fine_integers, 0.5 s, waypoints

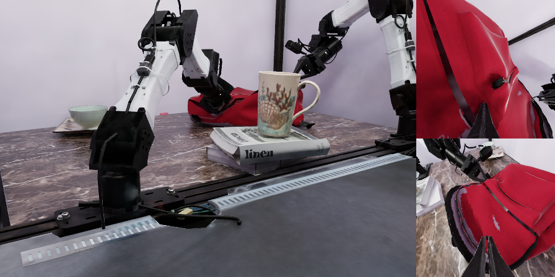R 395 -347 151, 18 78 -59, 93 -33 -15, 7. L 463 -109 74, 52 -74 -44, -19 -60 78, 0. Camera -552 563 269, 83 -49 -25, -51 -86 -1
39472,-34662,15074,-19717,-12855,-8557,691,46297,-10858,7425,20956,909,7051,0

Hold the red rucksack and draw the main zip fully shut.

39427,-34742,14800,-19767,-12915,-8444,0,44770,-8140,6840,21634,3124,5746,0
